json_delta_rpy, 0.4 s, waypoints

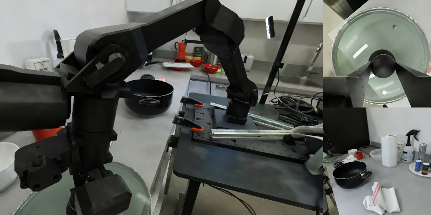R 329 416 96, 15 19 -97, 78 -62 0, 41. Camera 177 557 368, 17 -87 -46, -97 -22 7

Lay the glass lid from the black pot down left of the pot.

{"arm": {"position": {"x": 0.2, "y": -0.3, "z": -31.5}, "rotation": {"roll": 0.2, "pitch": 0.2, "yaw": 0.1}, "grip": 0.00}}
